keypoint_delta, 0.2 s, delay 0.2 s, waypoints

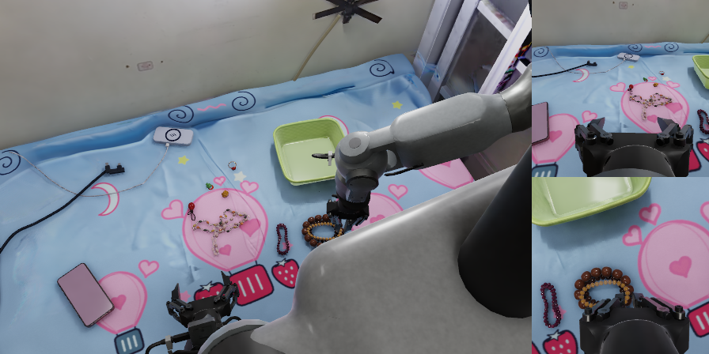R 180 1017 491, 0 100 0, 100 0 -6, 15. L -131 912 330, -21 57 79, 96 -1 27, 89. Camera 1041, 0 85 53, 100 0 0

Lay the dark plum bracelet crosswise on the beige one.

R496493498505500500496500500
